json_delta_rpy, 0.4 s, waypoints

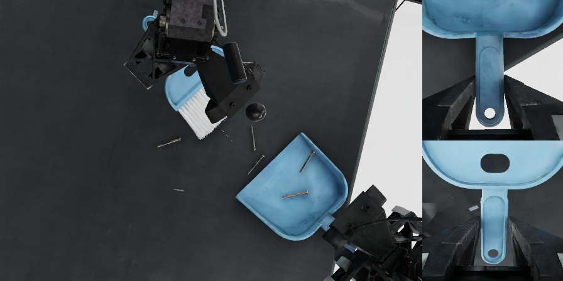R 20 -194 101, 27 -20 -94, 49 87 -4, 24. L -325 16 36, 27 -14 -95, -51 -86 -2, 23. Camera -109 8 693, 5 -13 -99, -96 -27 -1

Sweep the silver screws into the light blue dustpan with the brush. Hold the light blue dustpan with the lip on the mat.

{"right": {"position": {"x": -4.4, "y": 7.0, "z": -1.2}, "rotation": {"roll": 1.1, "pitch": -0.4, "yaw": 1.3}, "grip": 0.00}, "left": {"position": {"x": -6.4, "y": -1.4, "z": 2.2}, "rotation": {"roll": -1.2, "pitch": 0.2, "yaw": 0.3}, "grip": 0.00}}
